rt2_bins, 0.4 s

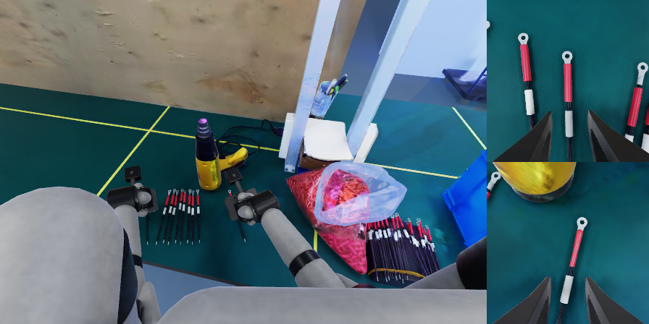R 531 81 25, 55 32 -77, 50 -87 -1, 30. L 520 375 31, 55 17 -82, 30 -95 0, 31. Base. Camera 66 60 690, 70 -1 -71, 1 -100 2

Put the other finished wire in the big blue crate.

0 126 126 120 127 129 128 168 128 128 128 128 128 128 163 128 128 128
